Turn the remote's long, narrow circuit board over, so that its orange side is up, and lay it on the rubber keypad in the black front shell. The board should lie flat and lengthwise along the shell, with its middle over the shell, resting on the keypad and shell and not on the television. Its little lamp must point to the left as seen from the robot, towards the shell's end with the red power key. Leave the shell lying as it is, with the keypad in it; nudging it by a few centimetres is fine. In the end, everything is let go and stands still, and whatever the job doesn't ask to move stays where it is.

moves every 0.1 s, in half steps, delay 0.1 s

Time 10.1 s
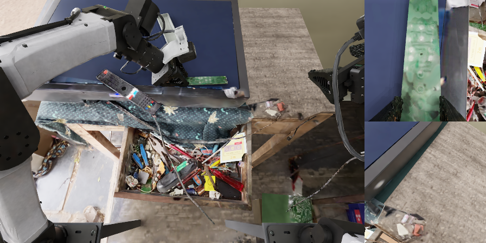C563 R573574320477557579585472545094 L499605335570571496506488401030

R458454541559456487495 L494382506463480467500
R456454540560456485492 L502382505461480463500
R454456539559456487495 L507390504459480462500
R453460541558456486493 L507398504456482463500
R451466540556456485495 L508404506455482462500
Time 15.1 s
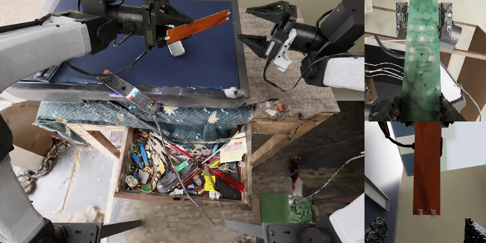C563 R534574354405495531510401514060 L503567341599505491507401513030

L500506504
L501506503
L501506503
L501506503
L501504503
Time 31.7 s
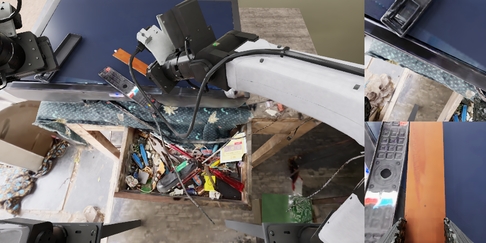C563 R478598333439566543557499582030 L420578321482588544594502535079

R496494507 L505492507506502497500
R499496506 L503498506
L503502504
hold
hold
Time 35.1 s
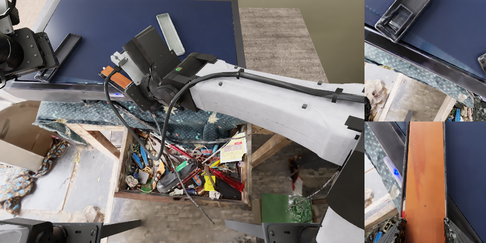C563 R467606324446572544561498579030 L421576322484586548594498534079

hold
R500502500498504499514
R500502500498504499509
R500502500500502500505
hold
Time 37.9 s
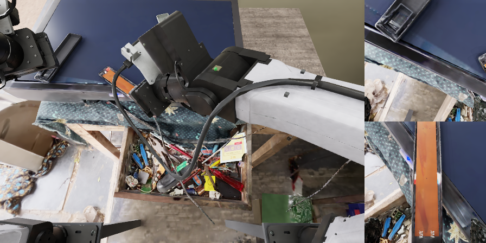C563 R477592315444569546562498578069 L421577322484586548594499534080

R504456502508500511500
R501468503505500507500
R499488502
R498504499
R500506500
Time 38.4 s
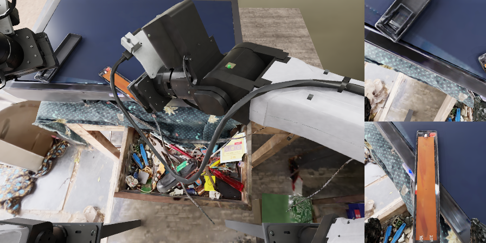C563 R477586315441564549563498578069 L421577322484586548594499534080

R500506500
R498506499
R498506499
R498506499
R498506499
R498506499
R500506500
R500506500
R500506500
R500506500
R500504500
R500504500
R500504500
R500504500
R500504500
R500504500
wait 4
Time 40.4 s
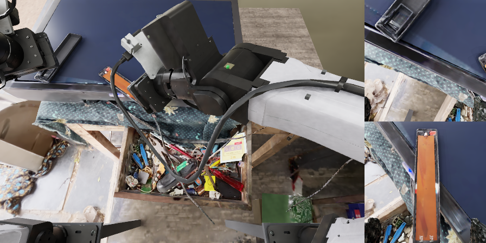C563 R477586315441564549563498578069 L421577322484586548594499534080

hold
hold
hold
hold
hold
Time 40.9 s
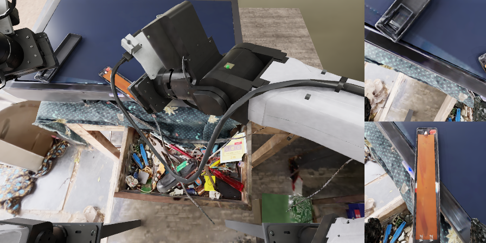C563 R477587315441565549563498578069 L421577322484586548594499534080

done
